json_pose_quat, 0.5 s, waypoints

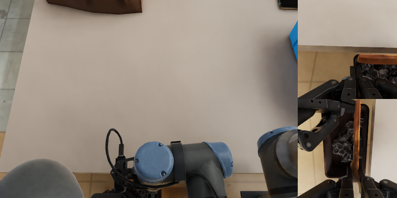R 103 -8 20, 0 0 -100, 100 0 0, 9. L 94 94 -21, 71 -5 -71, 0 -100 7, 3. Camera 1 -1 854, 40 1 -92, 0 -100 0
{"right": {"position": [0.103, -0.008, 0.020], "rotation": [0.000, -0.706, -0.708, 0.002], "gripper": 0.009}, "left": {"position": [0.094, 0.094, -0.021], "rotation": [0.031, 0.924, 0.013, 0.381], "gripper": 0.003}}

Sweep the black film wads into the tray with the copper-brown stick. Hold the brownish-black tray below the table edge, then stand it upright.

{"right": {"position": [0.135, -0.015, 0.048], "gripper": 0.000}, "left": {"rotation": [0.031, 0.924, 0.014, 0.381], "gripper": 0.000}}
